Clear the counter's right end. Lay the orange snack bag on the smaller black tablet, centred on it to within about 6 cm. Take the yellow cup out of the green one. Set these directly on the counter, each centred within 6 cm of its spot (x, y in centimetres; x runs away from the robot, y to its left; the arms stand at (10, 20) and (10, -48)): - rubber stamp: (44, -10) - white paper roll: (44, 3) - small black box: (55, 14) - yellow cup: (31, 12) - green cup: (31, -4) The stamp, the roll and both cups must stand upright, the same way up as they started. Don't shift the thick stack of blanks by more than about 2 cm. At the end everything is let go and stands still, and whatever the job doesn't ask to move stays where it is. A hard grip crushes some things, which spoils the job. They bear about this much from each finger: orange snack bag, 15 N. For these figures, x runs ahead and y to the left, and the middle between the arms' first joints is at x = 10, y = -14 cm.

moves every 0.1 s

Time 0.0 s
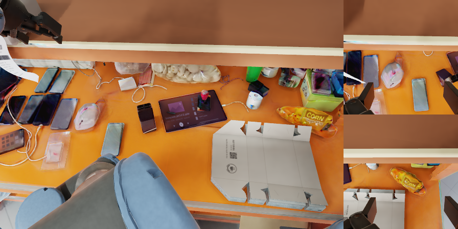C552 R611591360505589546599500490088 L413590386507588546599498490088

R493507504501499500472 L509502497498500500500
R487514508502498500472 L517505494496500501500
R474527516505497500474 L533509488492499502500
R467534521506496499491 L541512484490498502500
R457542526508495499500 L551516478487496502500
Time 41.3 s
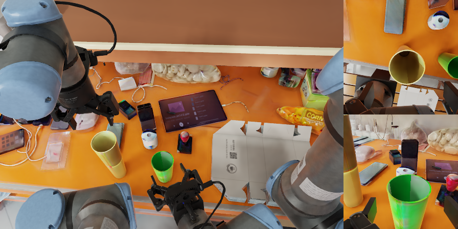C552 R487665328463532587592501539087 L444622338500600502600500509088

R515482501490503504500 L500483500
R522480511484505507500 L500492500
R531479528477509511500
R536481535473511513500
R544486540471516517500
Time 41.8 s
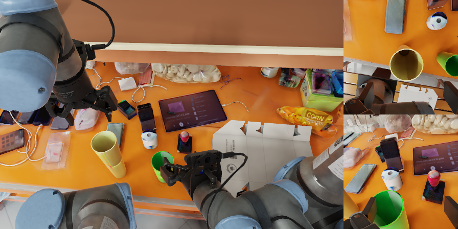C552 R499656337466552578594525524087 L444619338500600502600500509088

R548491539472519519500
R552497537475524521500
R553500536476525520500
R554502532478527520500
R555503531479527520500
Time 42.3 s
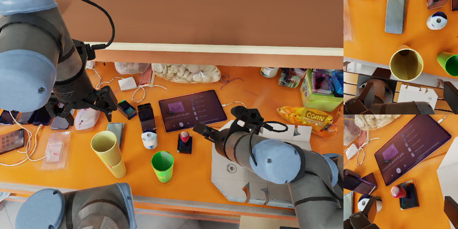C552 R523655352473571565580554474087 L444619338500600502600500509088

R556503527481528520500
R557503525481528520500
R557503520482528519500
R558503519483528518500
R558504517484528516500
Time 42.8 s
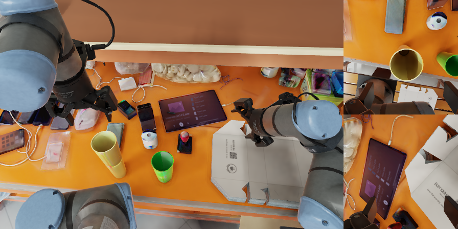C552 R549657362476580554540559430087 L444619338500600502600500509088

R559503516484528516500
R560504515484529516500
R561504514484529515500
R562504513484530514500
R562503513484531513500
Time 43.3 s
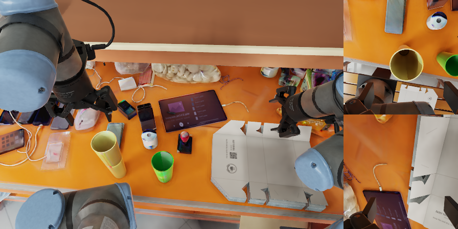C552 R576658369478587544489542410087 L444619338500600502600500509088

R564504512484532513500
R565504512484533512500
R568504511484534512500
R568504512485535511500
R566505510486533509500
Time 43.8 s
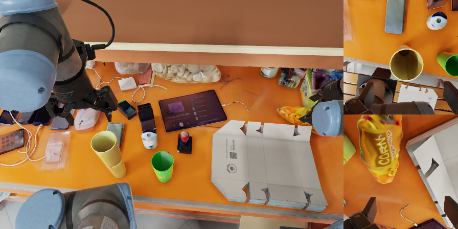C552 R606660374481593532437514423087 L444619338500600502600500509088

R562504509487532508500
R548503507490525505500
R537502505492519504500
R518502502496509502500
R509501501498504501500
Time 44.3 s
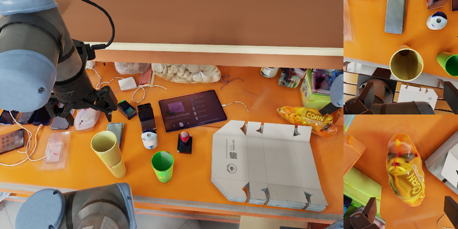C552 R624661376484595525416500446087 L444619338500600502600500509088

hold
hold
hold
R498511502
R496521505
R492538510
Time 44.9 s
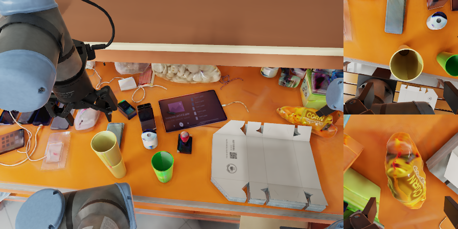C552 R623666378484595525416500446087 L444619338500600502600500509088

R491546513
R491546513
R493539511
R495527507
R496520505
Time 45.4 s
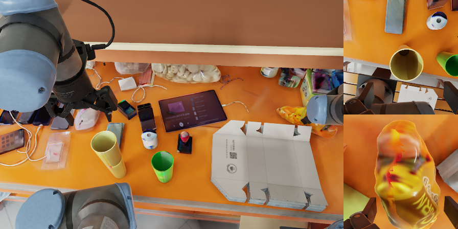C552 R620683383484595525416500446087 L444619338500600502600500509088

R498509502
R499504500
R500501499500500500481
R500501499500500500481
R500501500500500500483
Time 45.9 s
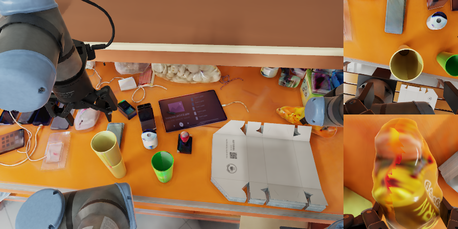C552 R619684383484595526416500446070 L444619338500600502600500509088

hold
hold
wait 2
R502489496
R504478493
R507468491
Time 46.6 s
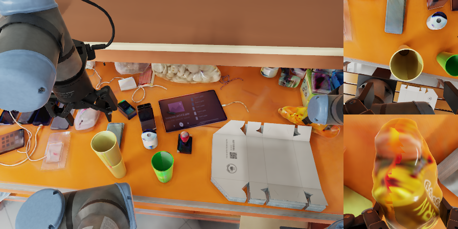C552 R620680381484596524416499446069 L444619338500600502600500509088

R507466493
R505477496
R502489500
R501498502
R500498502
R500498502
R500498501
R500498501
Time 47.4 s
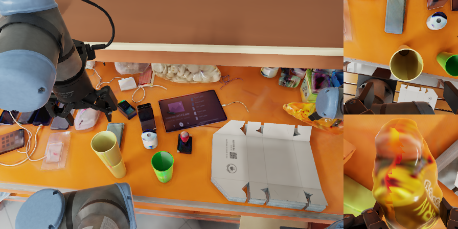C552 R621673379484595525416500446069 L444619338500600502600500509088

hold
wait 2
R501491499501501500500
R502482497501503500500
R500468495501507501500
R497462494502510501500
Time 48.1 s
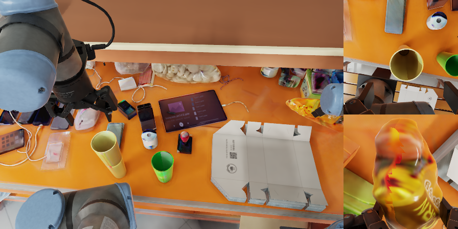C552 R621666378484595527413500450069 L444619338500600502600500509088

R490462495502511501500
R483467496502510501500
R474476498501510501500
R468481499502510501500
R456490501501511500500
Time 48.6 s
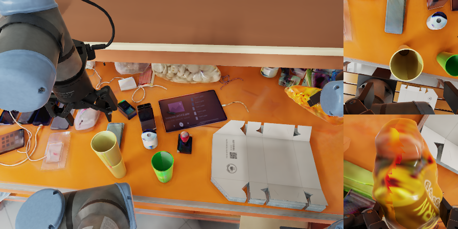C552 R611652378488594533406500466069 L444619338500600502600500509088

R449493502501511500500
R442495504501511500500
R442496503501511501500
R440496503501512500500
R441497503501512500500
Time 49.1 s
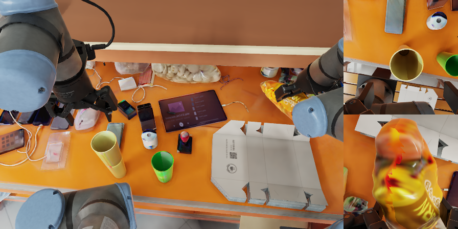C552 R585649380494593537401500483069 L444619338500600502600500509088

R441497503501512500500
R441497504501511500500
R439498505501511500500
R438499506501511500500
R439503508501512500500
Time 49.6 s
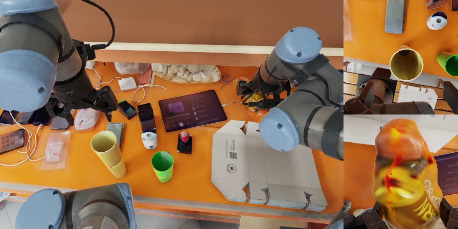C552 R557648382500592539400499502069 L444619338500600502600500509088

R439506510501511499500
R441514514501511499500
R443518516501510499500
R448526520502509500500
R450529522502508500500
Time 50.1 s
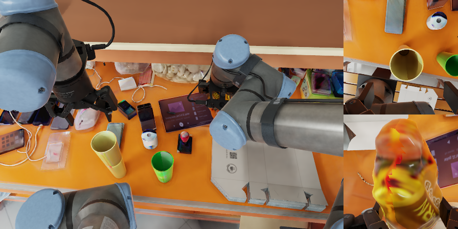C552 R531656390507591540402500518069 L444619338500600502600500509088

R455536525502507499500
R458537526501507499500
R465538524501506499500
R468535521501505500500
R477529515501503499500
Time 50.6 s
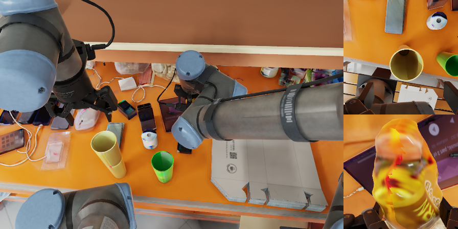C552 R514671401511590541404500527069 L444619338500600502600500509088

R484523510500502500500
R493513505
R497506502
hold
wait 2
R501507500
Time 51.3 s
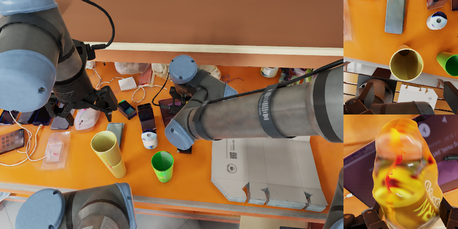C552 R511676403512590541404499528069 L444619338500600502600500509088

R500513500
R500515499
R501513499
R501507499
R500504500
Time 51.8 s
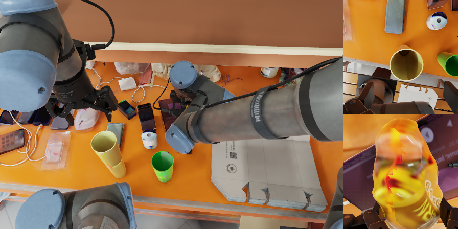C552 R511681403512590541404499529069 L444619338500600502600500509088

R500501500500500499519
R500501500500500499519
R500500500501500499517
R500501499
hold
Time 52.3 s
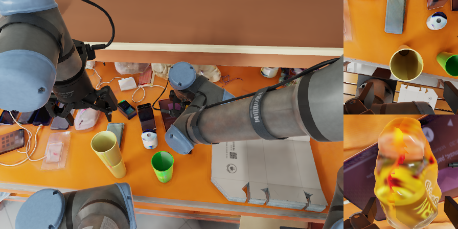C552 R511681403512590542404500529087 L444619338500600502600500509088

hold
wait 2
R499491497
R498482494
R496463490
R495452487
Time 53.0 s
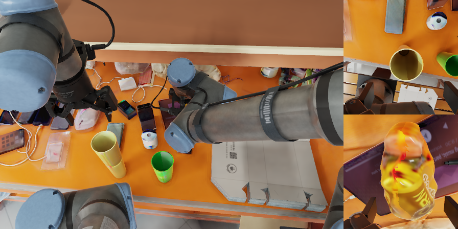C552 R511673400513590541404501529087 L444619338500600502600500509088

R494444485
R495445485
R495455488
R496465491
R498482496
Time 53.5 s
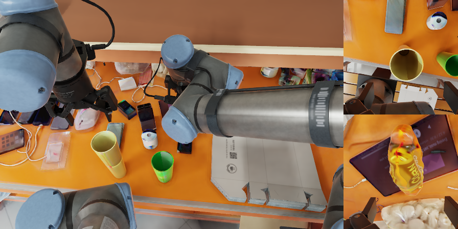C552 R509654394513590541404501529087 L444619338500600502600500509088

R499491499
hold
hold
hold
hold
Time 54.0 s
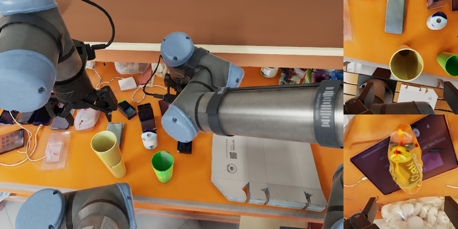C552 R509653394513590541404500529087 L444619338500600502600500509088

hold
hold
hold
hold
hold
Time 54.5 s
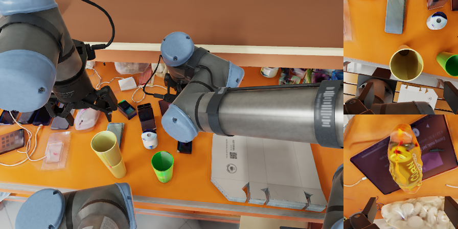C552 R509652394513590542404500529087 L444619338500600502600500509088

hold
hold
hold
hold
hold
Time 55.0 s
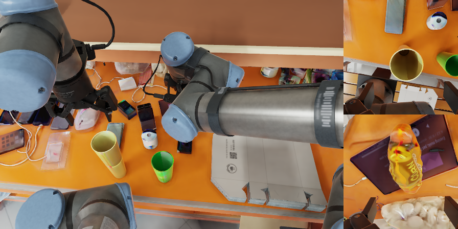C552 R509652394513590542404500529087 L444619338500600502600500509088

done
